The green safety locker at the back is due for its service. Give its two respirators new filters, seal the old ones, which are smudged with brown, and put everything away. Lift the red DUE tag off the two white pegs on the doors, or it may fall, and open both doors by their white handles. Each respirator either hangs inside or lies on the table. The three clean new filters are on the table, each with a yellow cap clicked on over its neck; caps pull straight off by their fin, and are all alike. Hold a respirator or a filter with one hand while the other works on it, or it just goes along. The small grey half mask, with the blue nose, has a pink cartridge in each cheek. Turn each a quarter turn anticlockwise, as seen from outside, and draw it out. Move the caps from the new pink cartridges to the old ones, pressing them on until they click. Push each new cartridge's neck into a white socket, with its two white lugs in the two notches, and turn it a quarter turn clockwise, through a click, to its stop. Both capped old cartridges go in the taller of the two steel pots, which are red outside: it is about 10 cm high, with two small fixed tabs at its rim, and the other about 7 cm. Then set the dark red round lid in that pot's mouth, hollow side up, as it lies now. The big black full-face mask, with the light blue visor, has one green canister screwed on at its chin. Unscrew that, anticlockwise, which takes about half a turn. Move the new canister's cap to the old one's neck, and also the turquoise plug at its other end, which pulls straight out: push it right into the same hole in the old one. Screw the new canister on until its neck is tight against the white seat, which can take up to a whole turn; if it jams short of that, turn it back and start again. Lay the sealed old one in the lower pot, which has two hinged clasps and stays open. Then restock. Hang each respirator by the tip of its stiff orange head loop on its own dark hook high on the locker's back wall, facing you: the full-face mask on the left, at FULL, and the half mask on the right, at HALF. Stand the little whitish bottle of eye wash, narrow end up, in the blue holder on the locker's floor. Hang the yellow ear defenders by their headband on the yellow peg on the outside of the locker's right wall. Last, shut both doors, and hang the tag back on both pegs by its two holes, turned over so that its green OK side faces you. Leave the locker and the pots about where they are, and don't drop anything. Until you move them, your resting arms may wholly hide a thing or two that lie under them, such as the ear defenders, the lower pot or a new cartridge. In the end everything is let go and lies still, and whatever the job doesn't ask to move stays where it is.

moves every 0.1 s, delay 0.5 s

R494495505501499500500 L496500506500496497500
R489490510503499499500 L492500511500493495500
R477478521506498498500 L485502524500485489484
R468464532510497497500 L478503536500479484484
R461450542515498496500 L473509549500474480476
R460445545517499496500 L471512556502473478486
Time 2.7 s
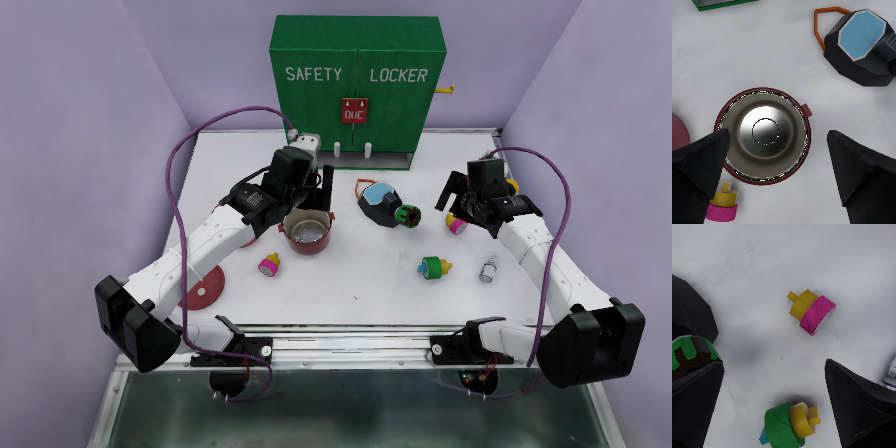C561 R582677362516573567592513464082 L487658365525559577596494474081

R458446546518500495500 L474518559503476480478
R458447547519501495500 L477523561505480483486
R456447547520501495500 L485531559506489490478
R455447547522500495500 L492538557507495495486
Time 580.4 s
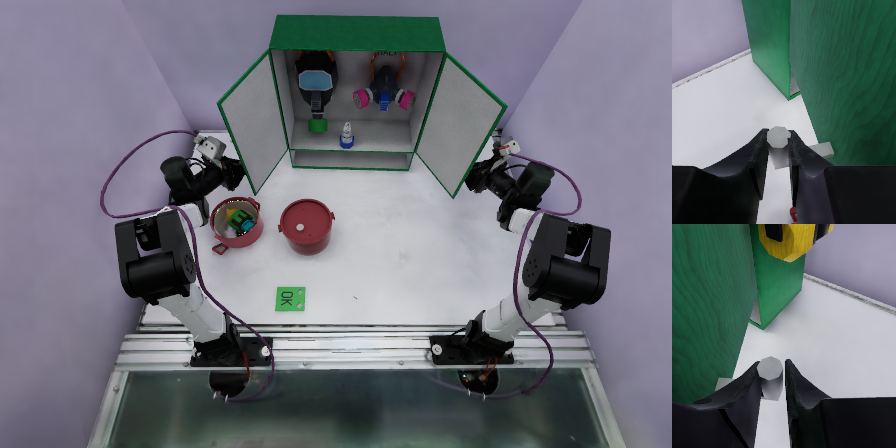C561 R589674395446509584584499554017 L439672399561509579579500439016

R456501491501503500500 L536500495500494499500
R461500495501506500500 L537499498501493499500
R466500500502508500500 L536499502501493499500
R469500503502509500500 L536499505501493499500
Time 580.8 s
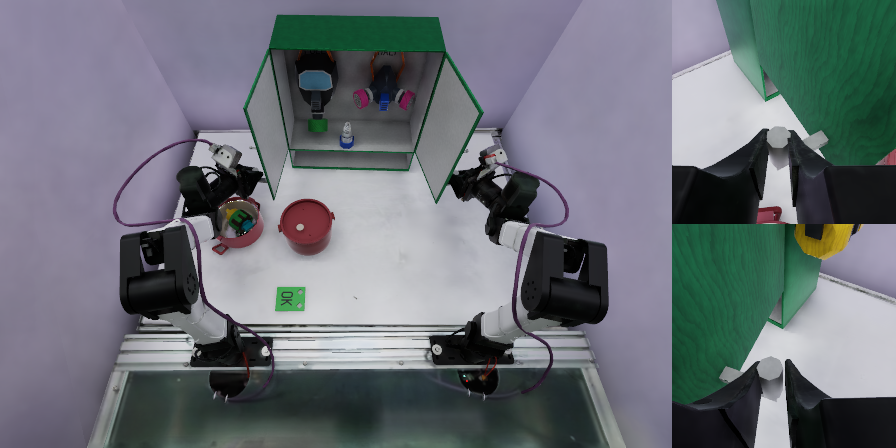C561 R579674389448509585585499552017 L450672393560509580580501440016

R470500506502509500500 L535499509501493499500
R468501509502508501500 L536499511501494499500
R465501512502506501500 L540498516501495499500
R462500516501504501500 L543498519501497499500
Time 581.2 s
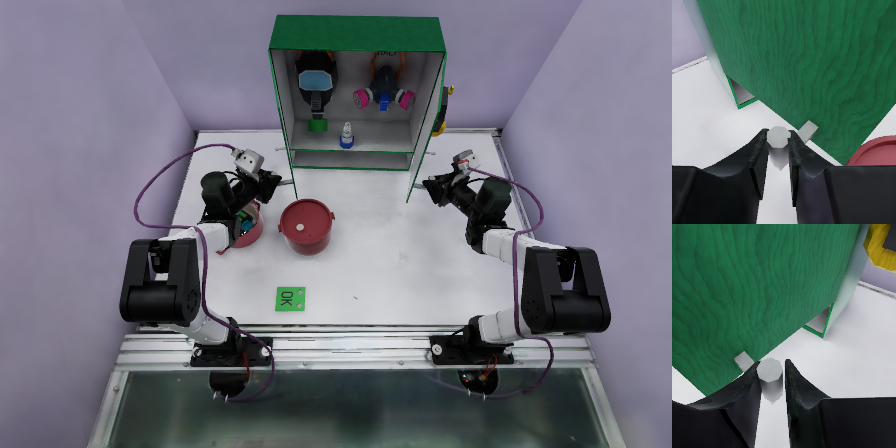C561 R562674385445510583584499555017 L463672390559509580581500441016

R463501519500504500500 L542498524501497499500
R465501522500504500500 L540498526501496499500
R467501525500504500500 L537498529501496499500
R469501527500504500500 L534498531501495499500
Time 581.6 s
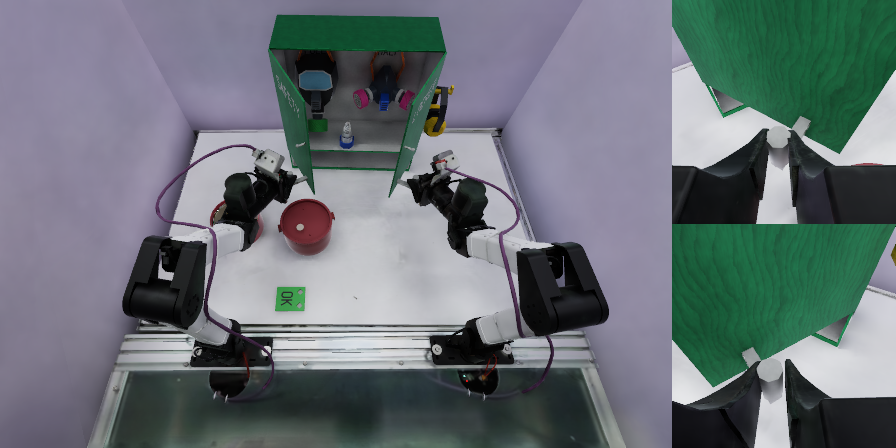C561 R551674386452509587588499548017 L474673391553509584584501446016

R473501528500504500500 L529497532501496499500
R476501529500504500500 L526497532501496499500
R480501527500504500500 L521497531501496499500
R482501526500503500500 L518497530501496499500
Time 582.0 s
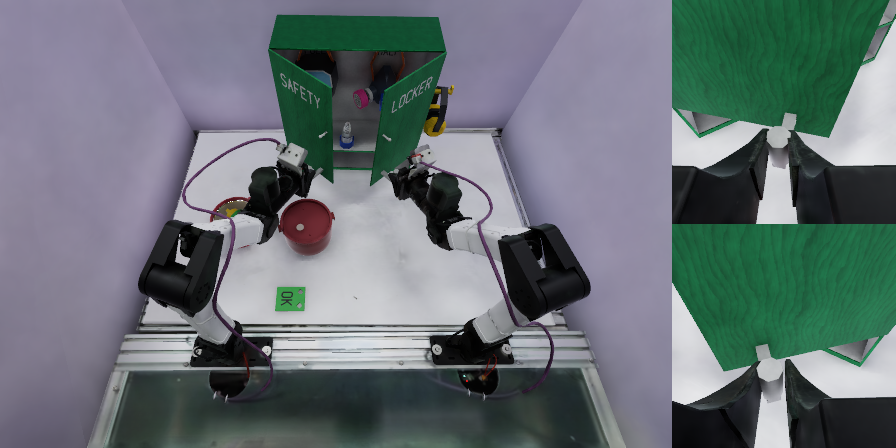C561 R539674392454508588589499546017 L487673396552509585585501447016

R486501523 L515497528502496499500
R488501522 L513497526502496499500
R491502519500502500500 L510497524502496498500
R492502518 L509497522502496499500
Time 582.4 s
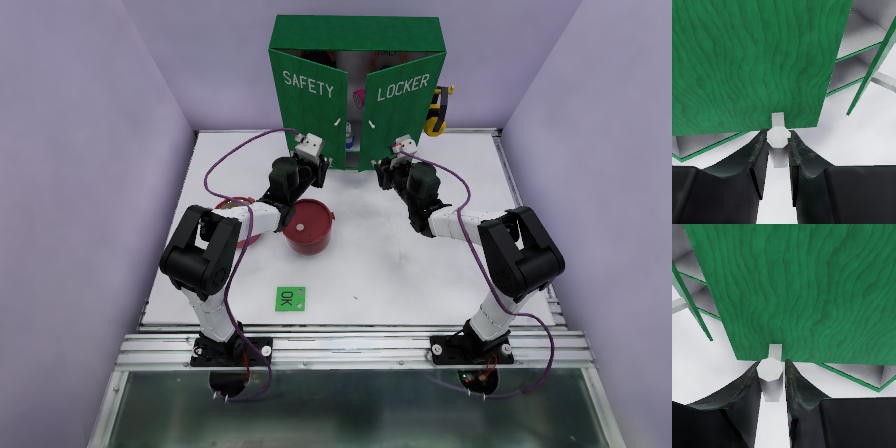C561 R530674401456508590590499544017 L496673404551510585586501449016

R494502516 L507497521502496499500
R495502515 L506497519502496499500
R497502511 L505497516502497499500
R498502510500502500500 L504497515502497499500
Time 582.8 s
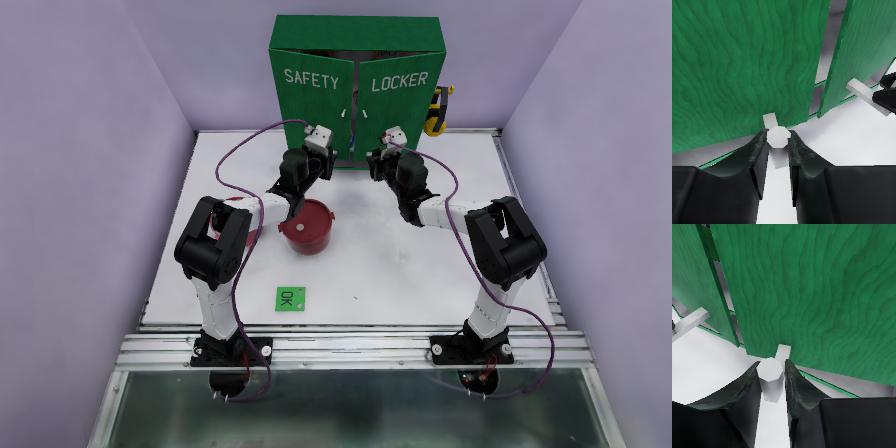C561 R526674407458508590590499543017 L500673409550510586586501449016

R500502510 L504497515502497498500
R500502509 L503497514502497498500
R500502509 L503497514502497498500
R500502510 L503497514502496499500
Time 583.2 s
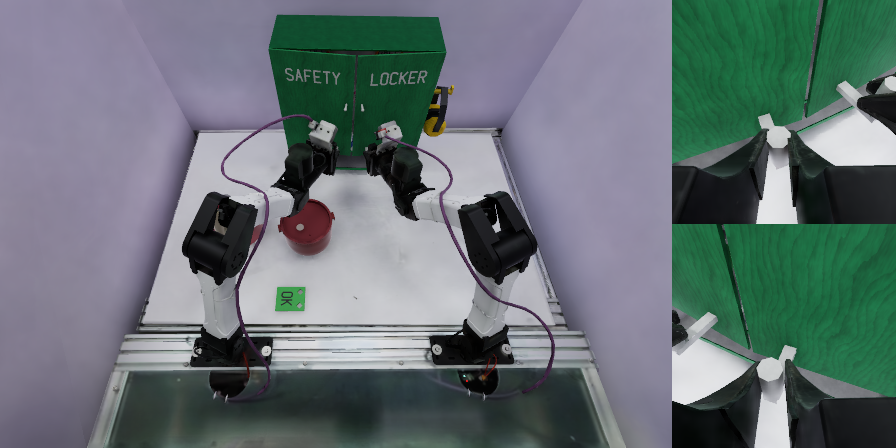C561 R523674412459508591591499542017 L502673414549510586587501450016

R500502510 L503497513502497499500
R500502509 L502497512502497498500
R501502506 L501497510502497498500
R501502505 L501497510502497498500
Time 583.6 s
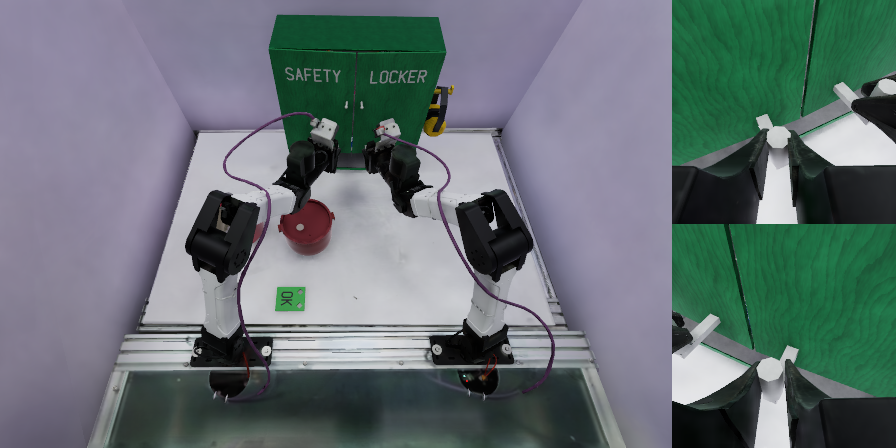C561 R523674414459508591591499541017 L503673415549510586587501450016

R502502505 L501498510502497498500
R501502505 L501497510502497498500
R502502504 L501497508502497499500
R501502503 L499498505502497499500
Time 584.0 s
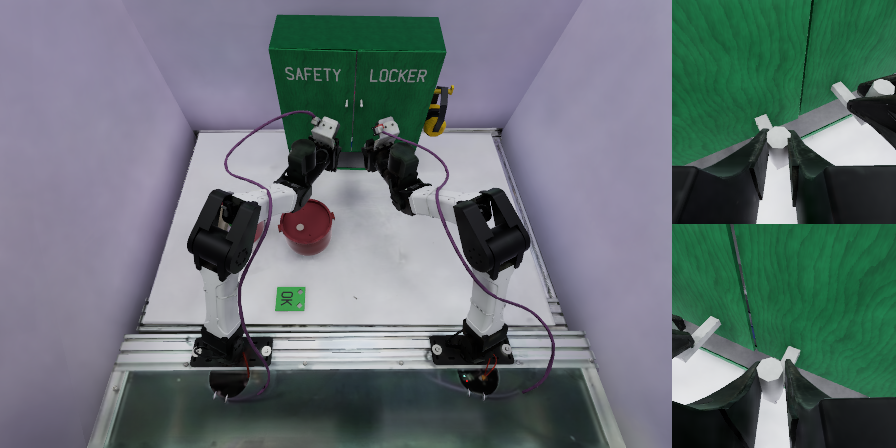C561 R522674416460508591591499541017 L504673417549510587587501451016

R501501502 L499498505502498499500
R500502502 L500498505
R500502502 L500498505
R500502502500501500523 L499498505502498499524
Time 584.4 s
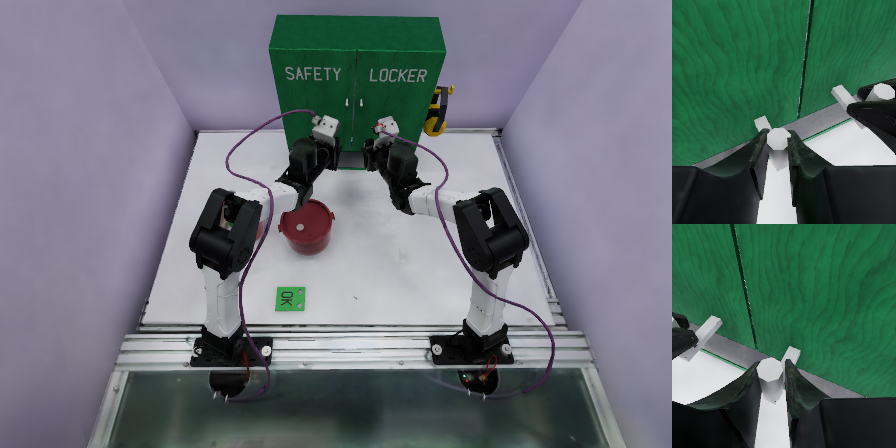C561 R522674416460508591591499540017 L504672418548510587587500451016

R500501502500501500523 L500498505502498499524
R501501501500501500518 L500500504501499499518
R502495501 L500506501
R502491500 L500510499
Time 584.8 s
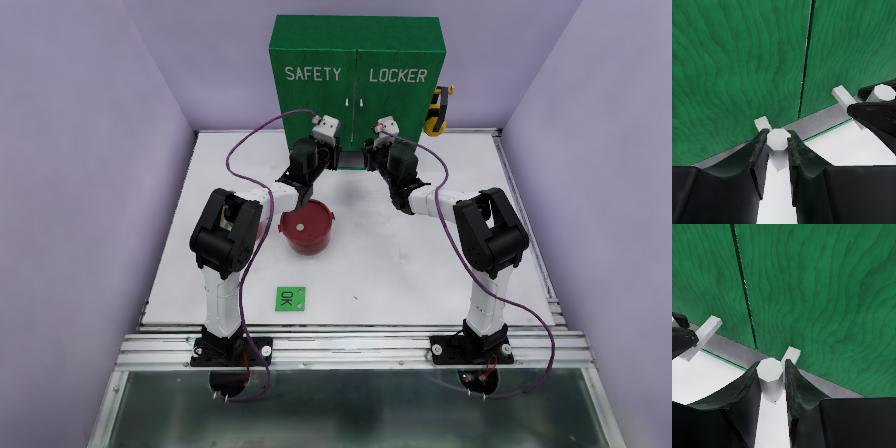C561 R522674416460508591591499540017 L504672418548510587588500452016

R501491500 L500508499
R501491500 L499506499
R501492495 L497504494
R502491490 L494504490
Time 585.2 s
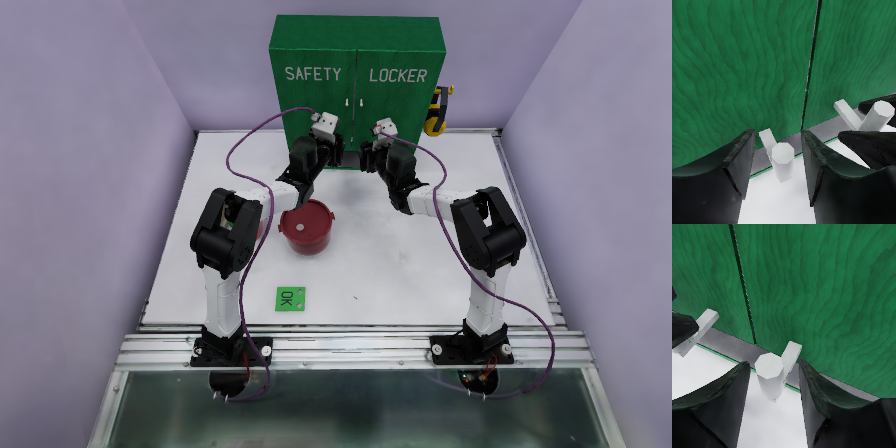C561 R522676417460510591591499540039 L504669419547506588588500453039

R506491480 L488503481
R510490470 L483499473499499501500
R518489461 L480487463501500501500
R523486460502501501500 L480471458503502501500
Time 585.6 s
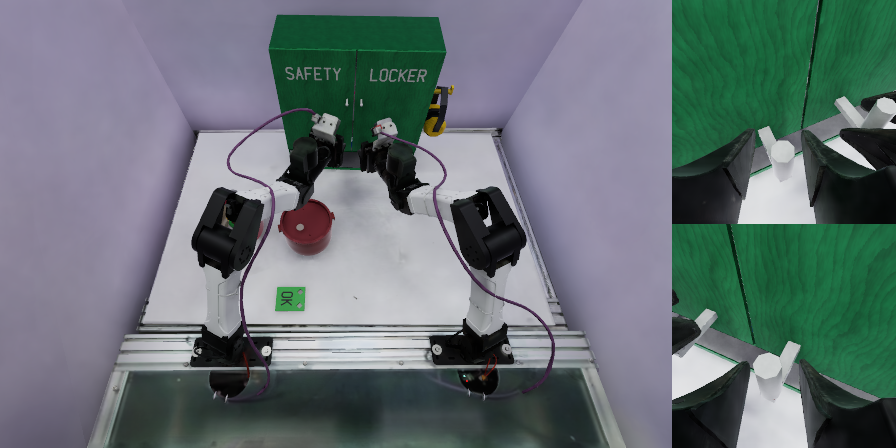C561 R522676417461510591592498540040 L504671420547507588588500453039

R534484460503503501513 L479465450502505506508
R543483461503505501513 L479468444499509511508
R553484462502508501523 L482480433493514518514
R562484465501510501515 L484494426487518524509
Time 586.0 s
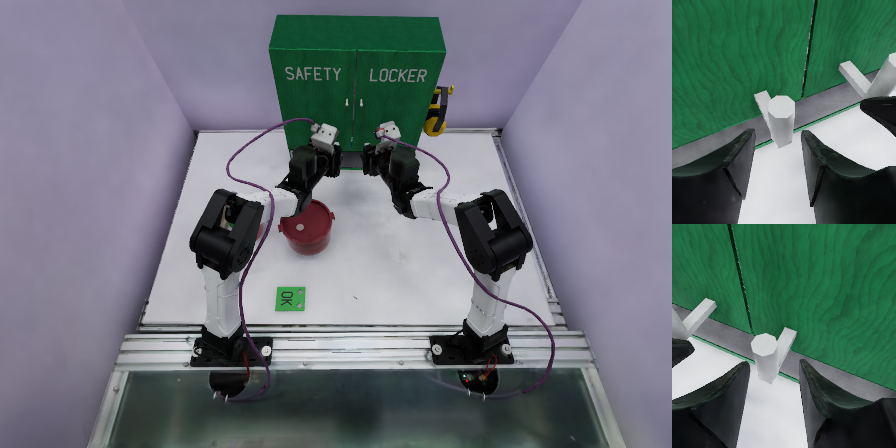C561 R525676412462511592592498539040 L501679414546514587588500453039

R561487467501510501524 L483510421482520529514
R557493468499509500515 L483522417479521532509
R543504474496507499511 L481534413476521535514
R529512479494504499500 L482539410474522536509
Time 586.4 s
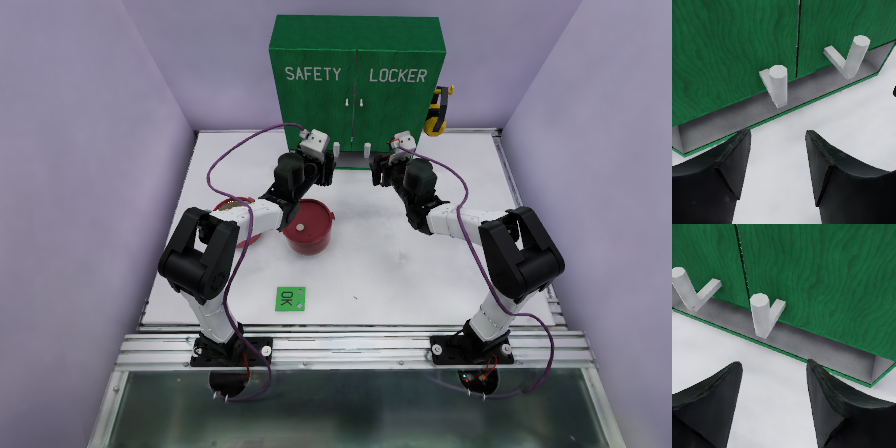C561 R534671400463509593593498537054 L496669400549514586587503451047

R515519486494501499500 L482539410474524536514
R507524490493500499500 L481534412475524536509
R503524492493499499500 L480533414476524535508
R501520493494499499500 L479533414477523535500
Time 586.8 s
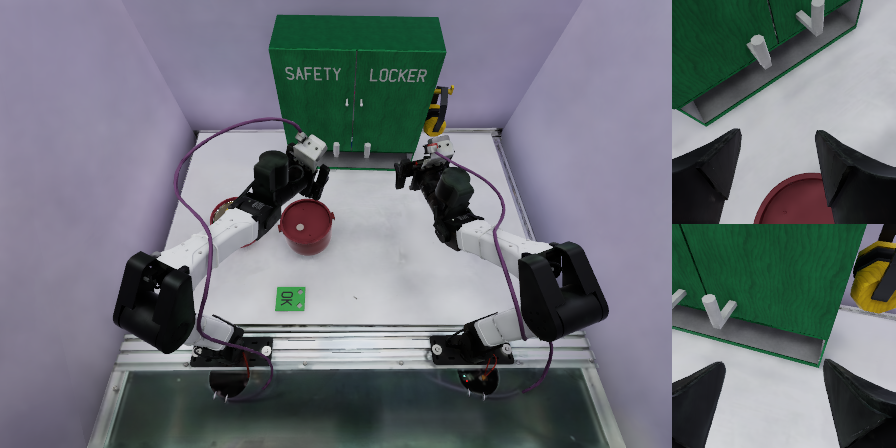C561 R553661391474503597597498526080 L491662382555532577577516439063

R501519493495499499500 L476536417478522535500
R501518494495499499500 L474537421478521535500
R500515494496499500500 L473538426479521535500
R500508497 L474539430480520535500
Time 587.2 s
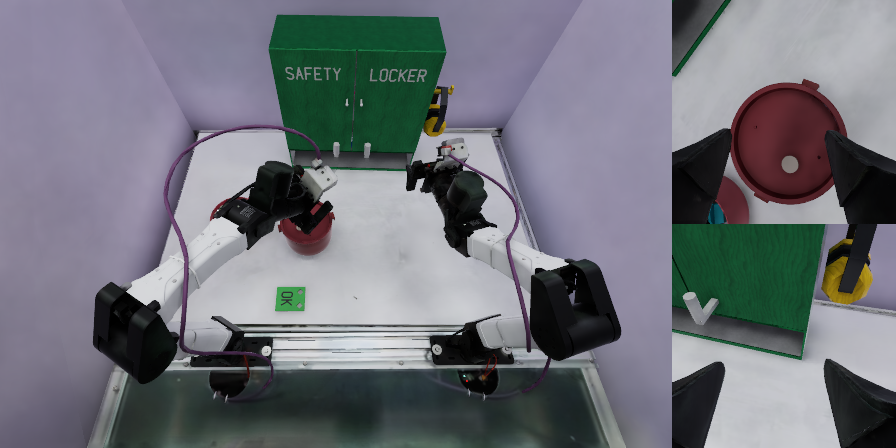C561 R558660389478503598598498522081 L488671359553563557557522421078

R499503498 L475543436480519534500
L475545441481518533500
R499498500 L474544452483513529500
R499498500 L473542461485510525500
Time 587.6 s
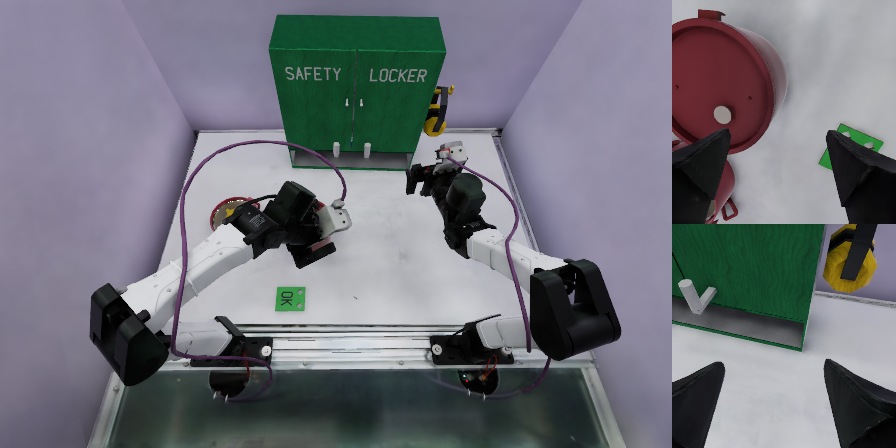C561 R559664388478507597598498522081 L487681336541586531532519407080

L475532474489505518500
L478523482492503513500
L482513488495502509500
L485507490496502506500
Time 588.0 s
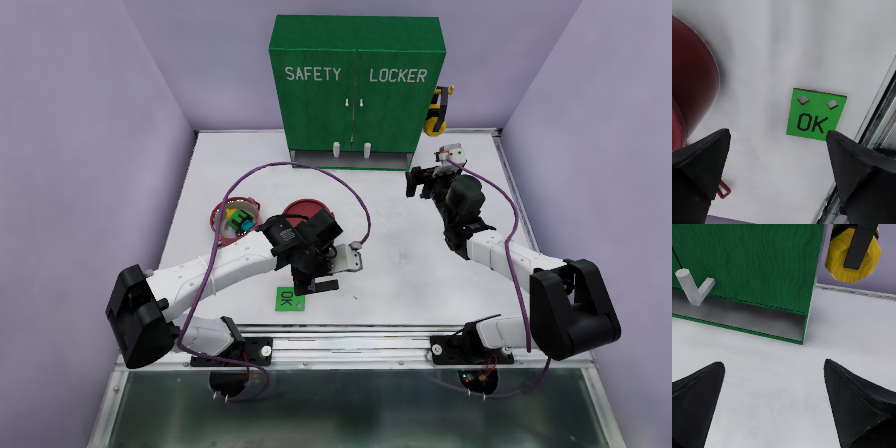C561 R559666387478508597597498522081 L485693319520597511509510401080

L486505490496502506500
L486504489496502506500
L486504489496502506500
L486504489496502506500
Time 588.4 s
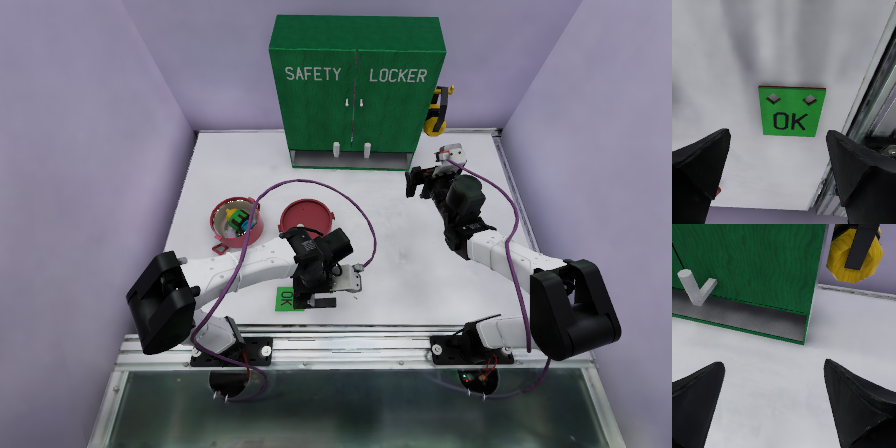C561 R558666387477508597597499523081 L482703314506600502502502400080

L487503490496501505500
L489501492497501504500
L492500495498501503500
L495499497
L498499499
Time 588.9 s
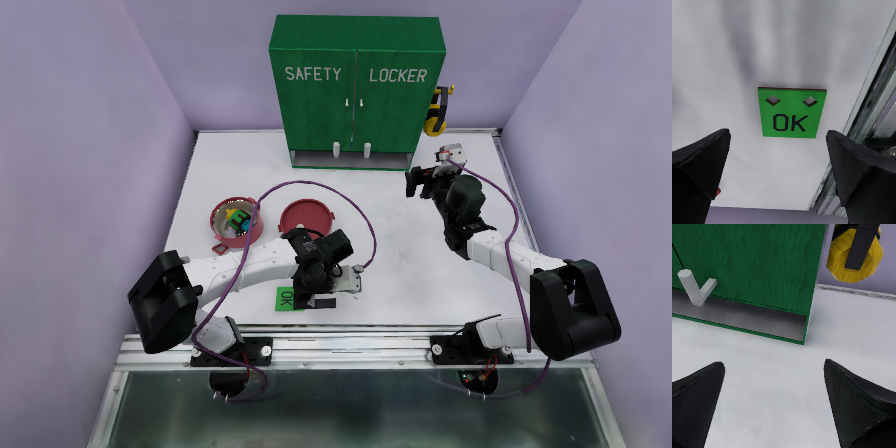C561 R558666387477508597597499523081 L481704313505600502502502400080

hold
hold
hold
L500504501
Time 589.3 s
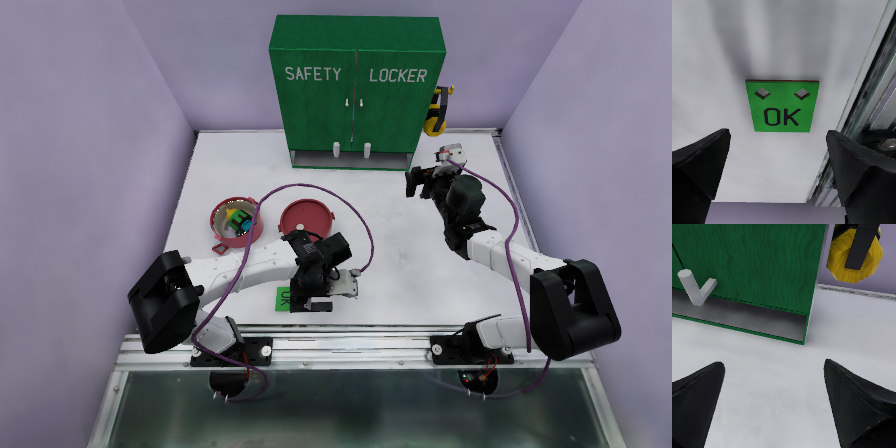C561 R558666387477508597597499523081 L479704311501600499502499400080

L500508501
L499514500
L502517503
L505517505501500498500
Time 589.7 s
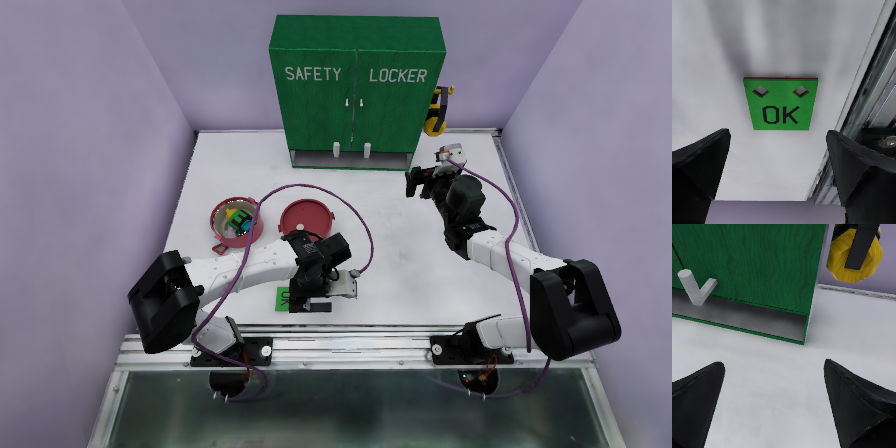C561 R558666387477508597597499523081 L478704311500600499501499400080

L506514506
L507512506
L506512505
L506513505
L505513505
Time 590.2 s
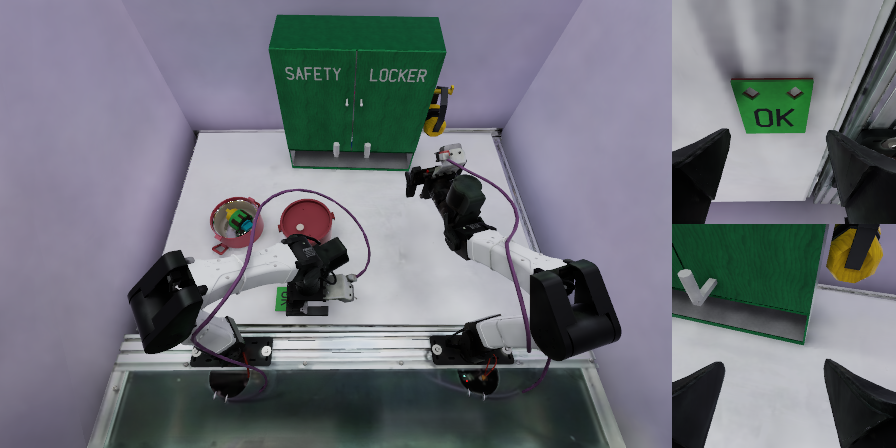C561 R558666387477508597597499523081 L476708309498600498500498400080

L505511505
L505509504
L506508504
L505507504
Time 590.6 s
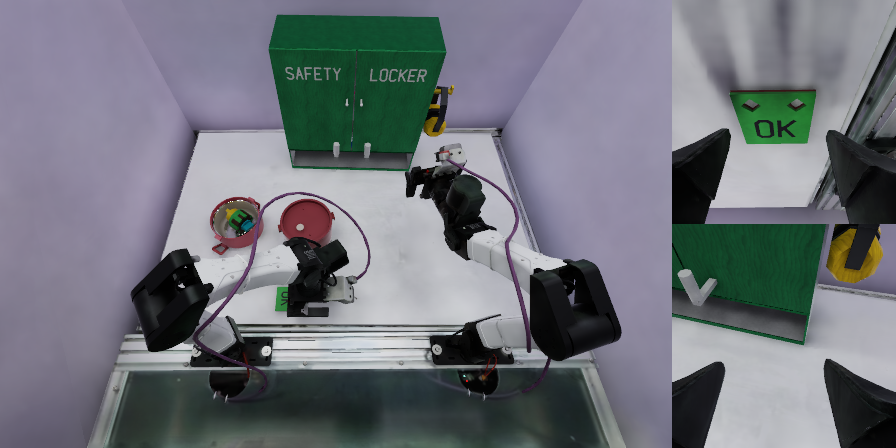C561 R558666387477508597597499523081 L476711310498600498500498400080

L504506504
L504505504
L504504503
L504504503
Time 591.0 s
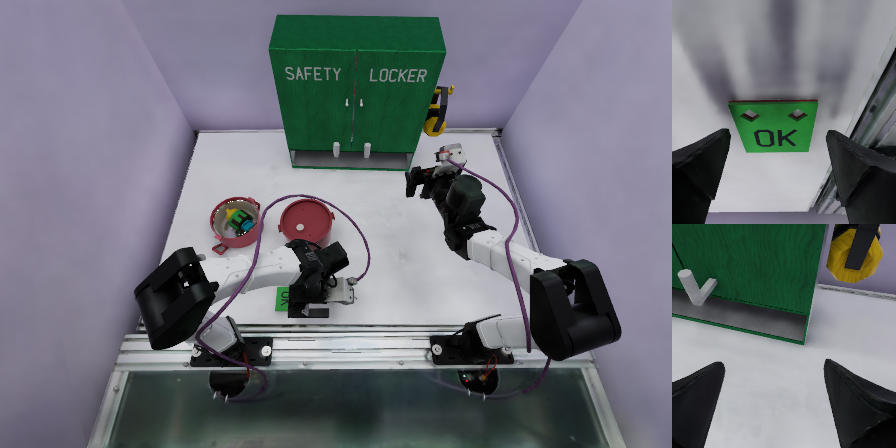C561 R558666387477508597597499523081 L476713310499600498499498400080

L503503503
L502502502
hold
hold
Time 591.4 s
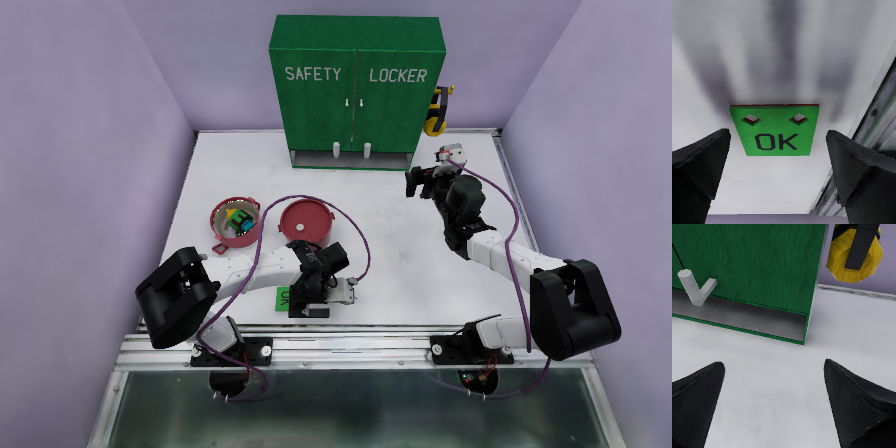C561 R558666387477508597597499523081 L477714310499600498499498400080

hold
hold
hold
L499502499
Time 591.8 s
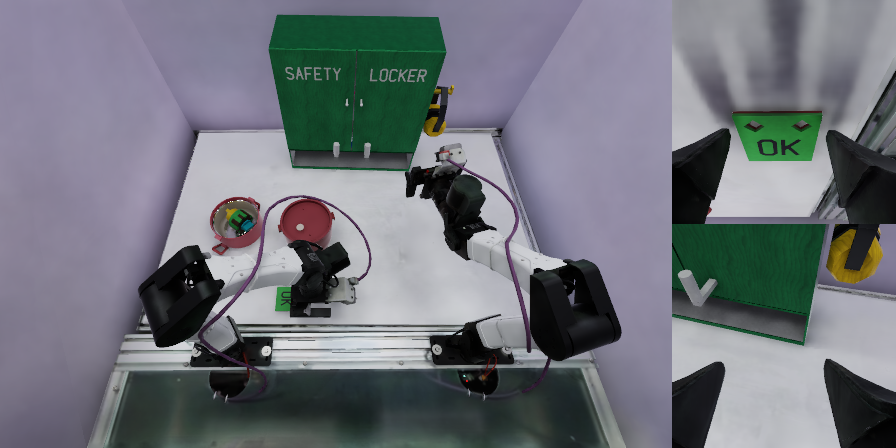C561 R558665387477508597597499523081 L478715311500600499499499400080

L500504499
L500506500
L501507500
L501507500
L501506500
L501504501
L500500500
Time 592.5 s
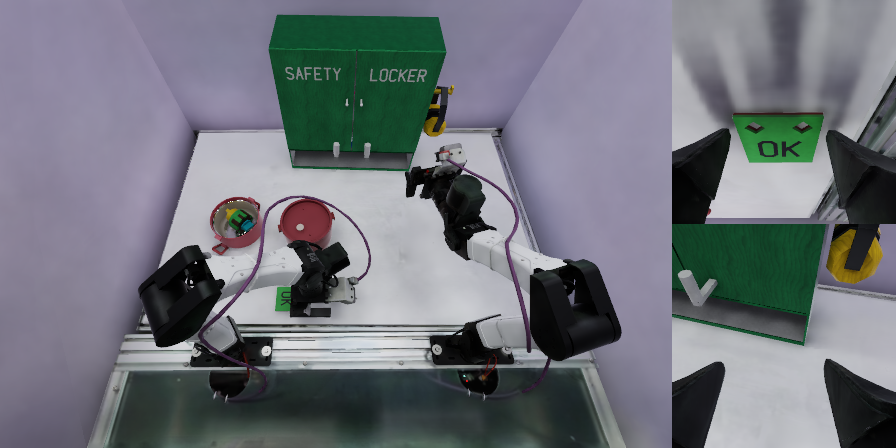C561 R558665387477508597597499523081 L478715311500600499500499400080

hold
L500499500
L500498499
L500497499
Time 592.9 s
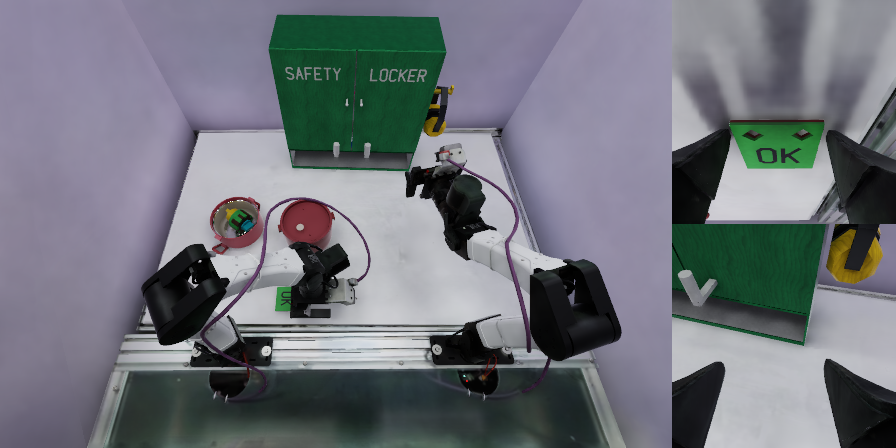C561 R558665387477508597597499523081 L477717311499600498500498400080

L500497499
L500496499
L501496499
L501496499500500500460
L501496499500500500460
L501496499500500500460
L501496499500500500460
L501496499500500500460
L501496500500500500460
L501496501
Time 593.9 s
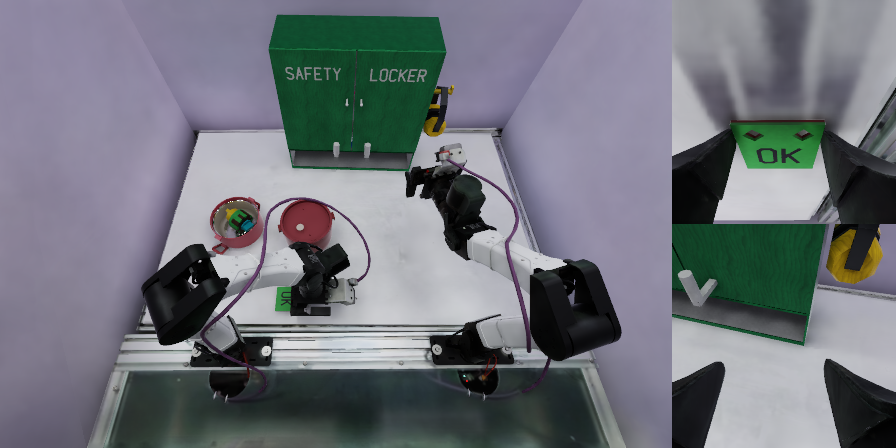C561 R558665387477508597597499523081 L477717311499600498500498400068

L502496501
L503497501
L502498501
hold
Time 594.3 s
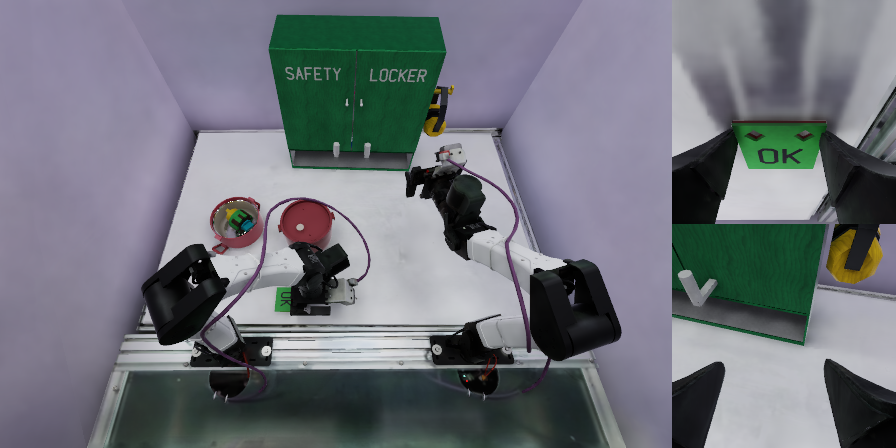C561 R558665387477508597597499523081 L477717310499600498500498400067

hold
hold
hold
L500495500
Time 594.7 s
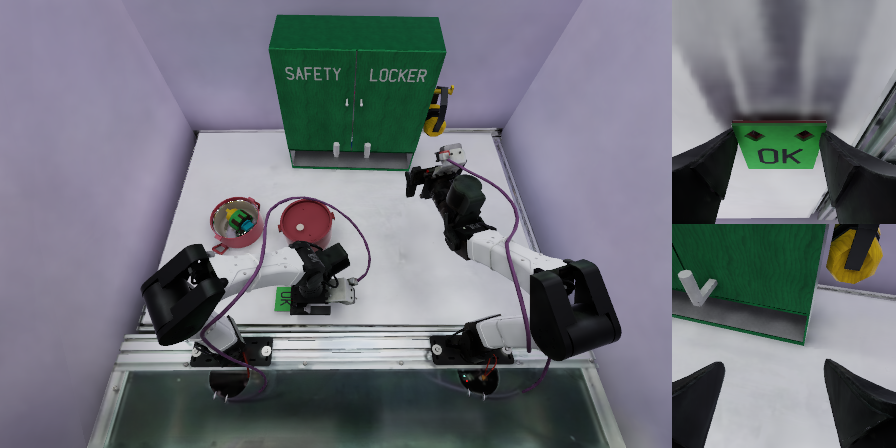C561 R558665387477508597597499523081 L477716311499600498500498400067

L500489500
L500477501501500499490
L500468501501499499490
L500458507504496496490
L500452512506493494490
L501449522510488490490
L502447532514483487490
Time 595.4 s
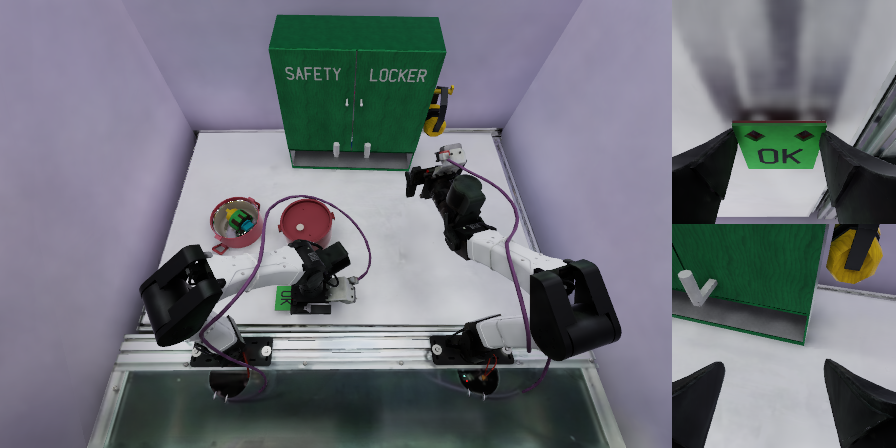C561 R558665387477508597597499523081 L478714311500600499500499400067

L505449540517480485490
L508450545519478483490
L512452549520478482490
L516452553522477480490
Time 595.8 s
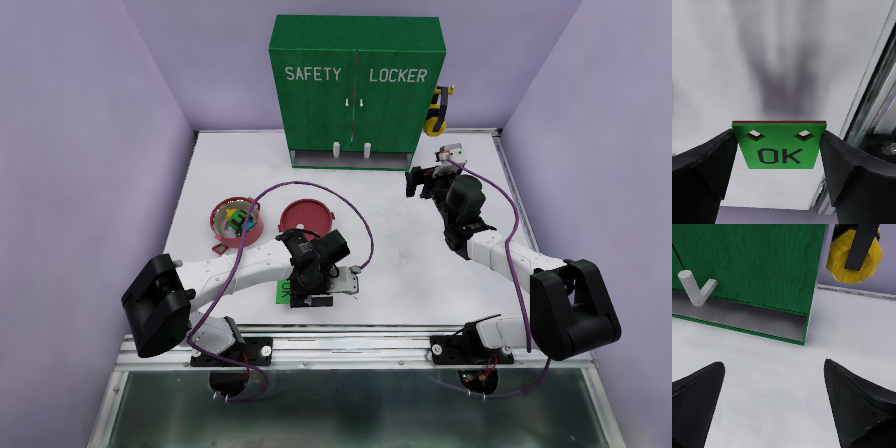C561 R558665387477508597597499523081 L480700314508600504503504400067

L521452559524477478490
L524451564525476476490
L526451568526476475490
L527451571527475474490
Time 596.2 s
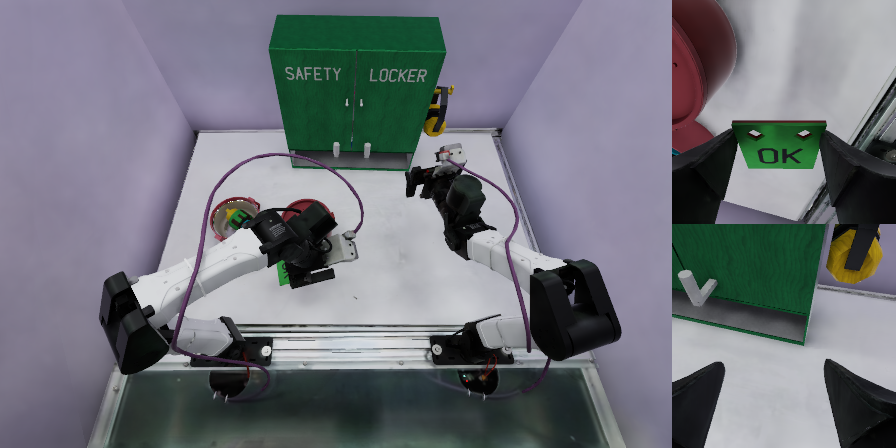C561 R558665387477508597597499523081 L482683325522595522523517404067

L530453574528475474490
L531455576528474473490
L532456579529474473490
L531454581530474472490
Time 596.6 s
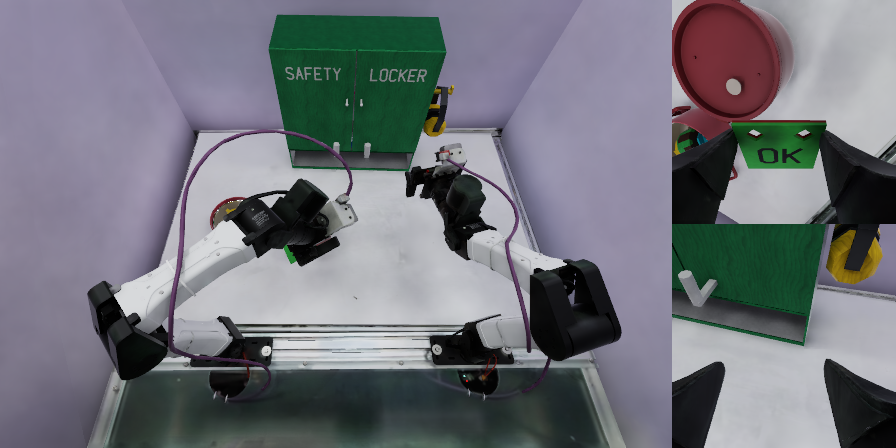C561 R558665387477508597597499523081 L486670338532584544547527416067

L531452583531473471490
L530451583531473470490
L530452583532473469490
L528453582532473469490
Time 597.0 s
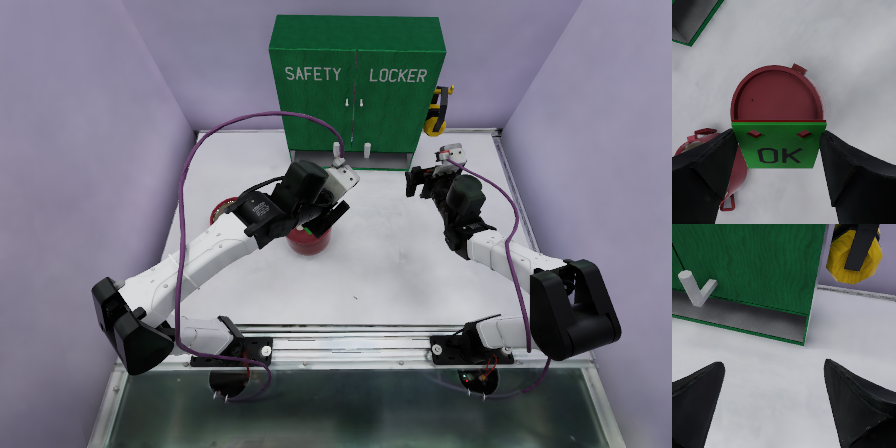C561 R558665387477508597597499523081 L493659355535566567569530434067

L525456577531474470490
L522457572530475471490
L514461557526479474490
L508465544522482478490
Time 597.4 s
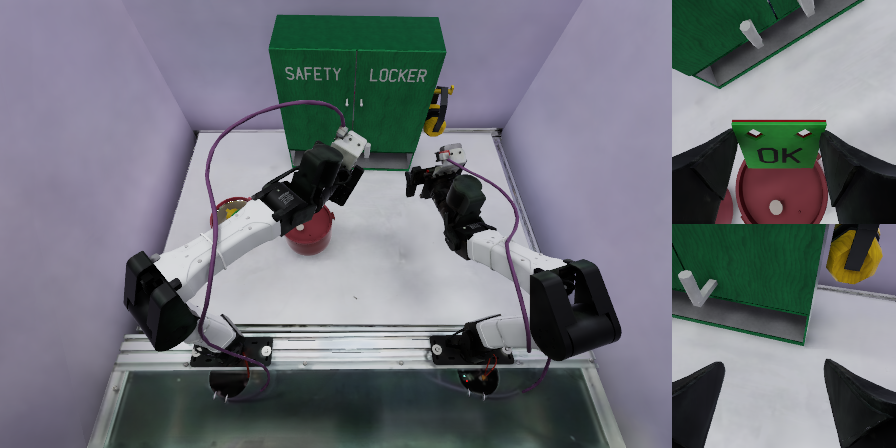C561 R558665387477508597597499523081 L502652376529543585586526457067

L500471527516487483490
L496475517512491487490
L495482510509494491490
L495487508507495493490
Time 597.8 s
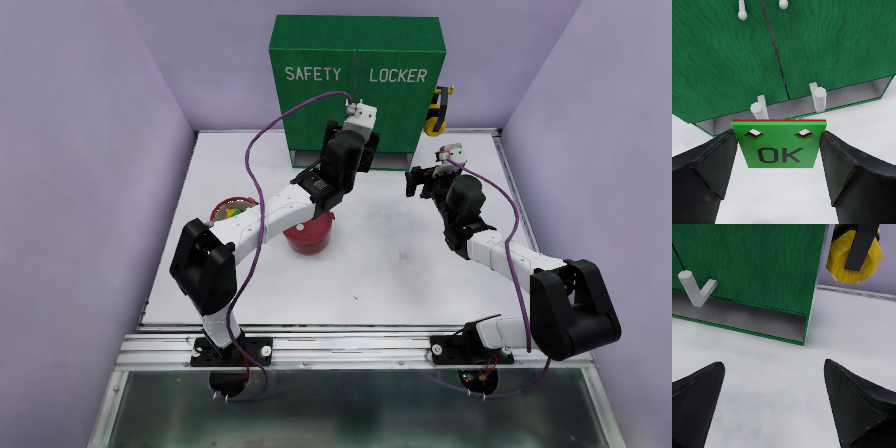C561 R558665387477508597597499523081 L511647395519521596596516478067

L496490507506496494490
L497491507506496495490
L498492507505497495490
L499495505504498497490
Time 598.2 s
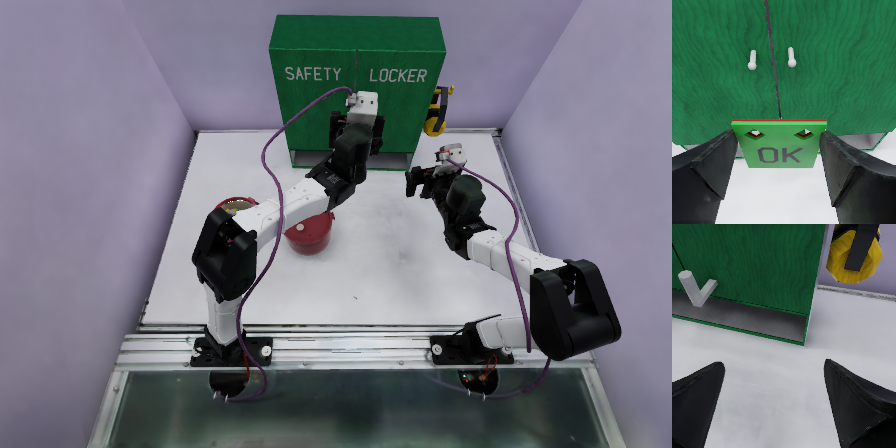C561 R558665387477508597597499523081 L514641404509506599599505491067

L500496503503499498490
L501496501
L501498500
hold
